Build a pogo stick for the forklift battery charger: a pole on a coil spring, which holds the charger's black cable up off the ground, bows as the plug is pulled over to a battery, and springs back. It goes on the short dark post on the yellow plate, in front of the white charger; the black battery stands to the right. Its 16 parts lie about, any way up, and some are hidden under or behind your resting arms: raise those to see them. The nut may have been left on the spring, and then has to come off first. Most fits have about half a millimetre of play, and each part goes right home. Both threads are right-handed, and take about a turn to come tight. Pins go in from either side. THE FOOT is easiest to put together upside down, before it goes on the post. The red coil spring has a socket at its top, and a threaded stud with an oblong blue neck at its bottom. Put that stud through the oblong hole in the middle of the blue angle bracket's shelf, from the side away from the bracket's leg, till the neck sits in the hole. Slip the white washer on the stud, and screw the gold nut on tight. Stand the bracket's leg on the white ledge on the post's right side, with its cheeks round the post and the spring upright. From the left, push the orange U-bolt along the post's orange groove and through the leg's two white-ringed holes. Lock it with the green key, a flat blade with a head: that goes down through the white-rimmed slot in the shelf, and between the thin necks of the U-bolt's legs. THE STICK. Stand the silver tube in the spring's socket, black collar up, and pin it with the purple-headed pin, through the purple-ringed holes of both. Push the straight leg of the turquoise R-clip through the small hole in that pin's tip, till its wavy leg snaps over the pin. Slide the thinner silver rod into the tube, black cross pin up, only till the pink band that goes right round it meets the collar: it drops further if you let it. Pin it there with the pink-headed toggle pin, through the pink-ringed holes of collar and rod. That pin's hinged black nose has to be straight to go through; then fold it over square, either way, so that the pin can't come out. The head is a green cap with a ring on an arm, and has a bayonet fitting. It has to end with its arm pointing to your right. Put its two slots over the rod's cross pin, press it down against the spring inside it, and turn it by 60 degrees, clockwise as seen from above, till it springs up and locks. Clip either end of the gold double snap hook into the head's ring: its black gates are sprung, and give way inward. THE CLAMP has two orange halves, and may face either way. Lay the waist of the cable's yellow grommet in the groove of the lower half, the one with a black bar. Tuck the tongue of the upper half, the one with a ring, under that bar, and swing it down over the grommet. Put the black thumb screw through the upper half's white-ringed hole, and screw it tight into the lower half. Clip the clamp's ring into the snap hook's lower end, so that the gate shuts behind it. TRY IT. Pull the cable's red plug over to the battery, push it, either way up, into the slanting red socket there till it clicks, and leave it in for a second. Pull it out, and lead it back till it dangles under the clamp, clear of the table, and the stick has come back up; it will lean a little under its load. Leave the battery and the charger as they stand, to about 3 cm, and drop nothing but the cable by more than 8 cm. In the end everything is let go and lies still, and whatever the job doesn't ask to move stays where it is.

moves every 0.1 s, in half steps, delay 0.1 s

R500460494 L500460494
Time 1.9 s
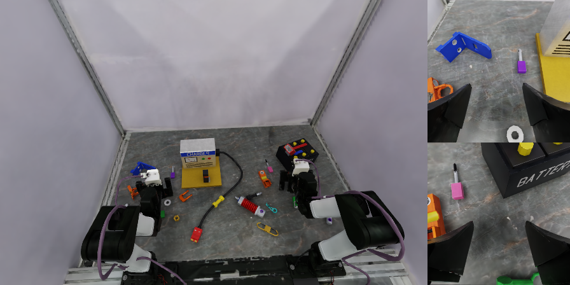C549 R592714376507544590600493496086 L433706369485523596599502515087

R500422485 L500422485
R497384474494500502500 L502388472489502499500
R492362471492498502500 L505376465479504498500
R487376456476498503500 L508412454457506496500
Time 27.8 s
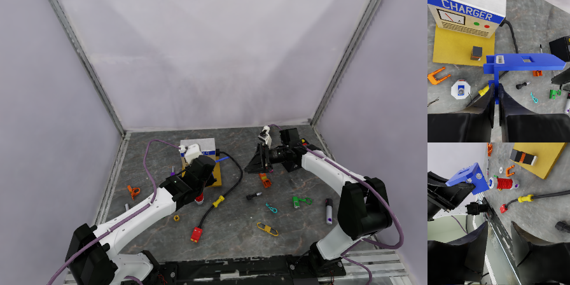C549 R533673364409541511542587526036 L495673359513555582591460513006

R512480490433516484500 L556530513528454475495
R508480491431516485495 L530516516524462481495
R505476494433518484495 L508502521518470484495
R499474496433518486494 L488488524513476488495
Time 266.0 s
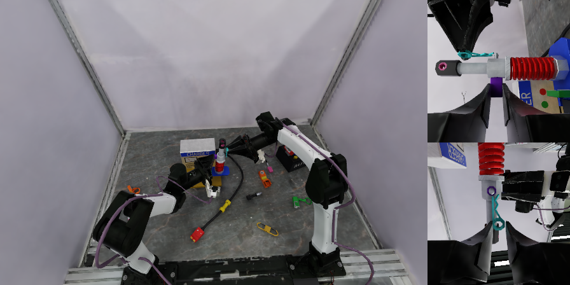C549 R514663379414548486516500401020 L500673378584504554496600499019

R499496502
hold
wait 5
R499500502
R499504502
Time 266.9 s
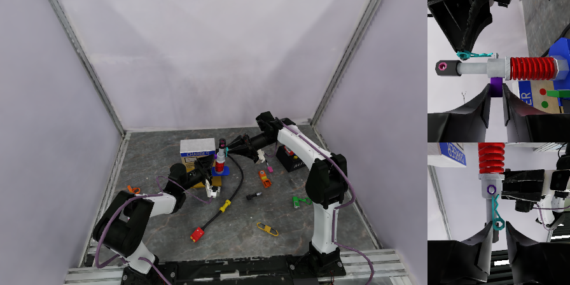C549 R514663379413548486517500401020 L500673378584504554496600499019

R501508502
R501510502
R500514500
R500516500
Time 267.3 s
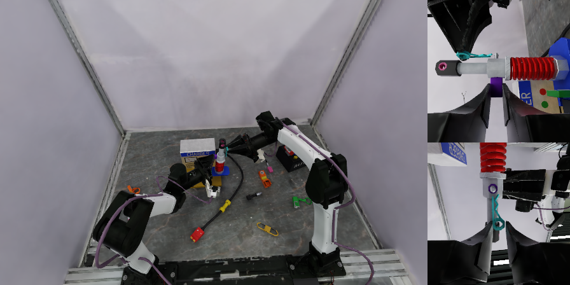C549 R514662379413548486517502401020 L500673378584504554496600499019

R500516500
R501516498
R501518498495498497490
R501518498495498497490
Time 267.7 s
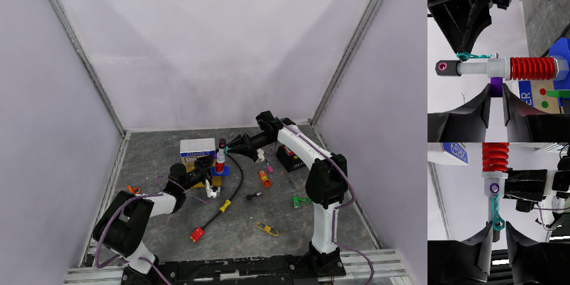C549 R514662379413548487517503401020 L500673378584504554496600499019

R501518498495498497490
R501516498493500498490
R502516499493500498490
R500516500493500498490
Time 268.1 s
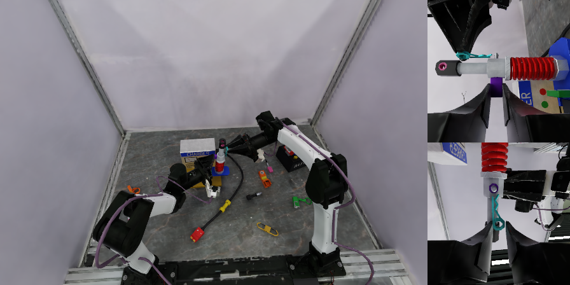C549 R514662379413548487517503402020 L500673378584504554496600499019

R500516500493500498490
R500514500
R501514502
R501512502
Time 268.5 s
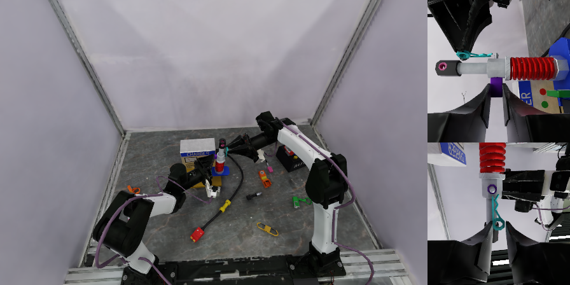C549 R514663379413548486517502402020 L500673378584504554496600499020

R501510502
R501504502
hold
hold
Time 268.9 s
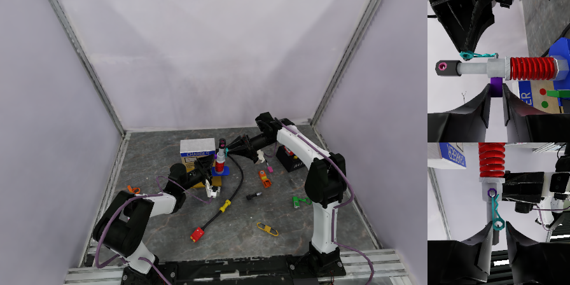C549 R514664379413548485517500402020 L500673378584504554496600499020

hold
R501504502
R502506501
R502508501
R502510501
R502514501
R501516502499500498490
R501518502
R501520502
R501520502
R501520504
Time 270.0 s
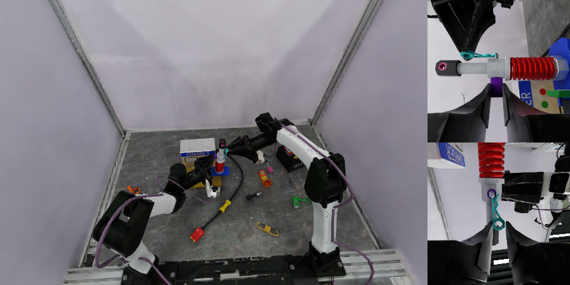C549 R514664379413547484518500402020 L500673378584504554496600499019

R503520503
R503518503
R502518501
R502518501
R502518501
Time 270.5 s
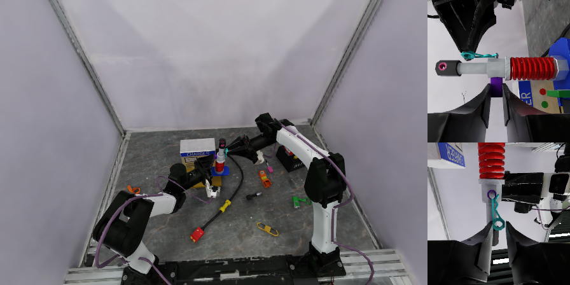C549 R514665379413547484518501402020 L500673378584504554496600499019

R502514501
R502510501
R502510501
R502510501
R502510501
R502508501
R502508501
R502506501
R502506501
R502506501
R502506501
R502506501
R502506501
R501506502
R501504502
R501504502
R501504502
R501504502
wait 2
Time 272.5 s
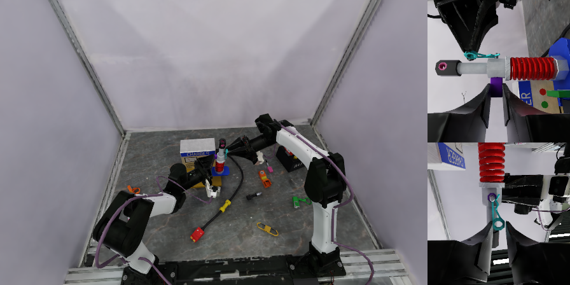C549 R514666379413547484518501402020 L500673378584504554496600499020

hold
hold
hold
R500496500
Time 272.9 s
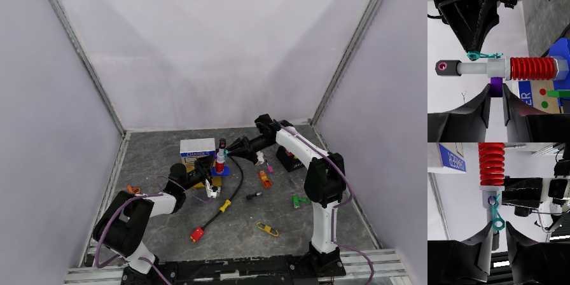C549 R514667379414549484518500402020 L500673378584504554496600499020

R500496500
R500498500499498502490
R500502500
R500504500
R500502500
R502494499
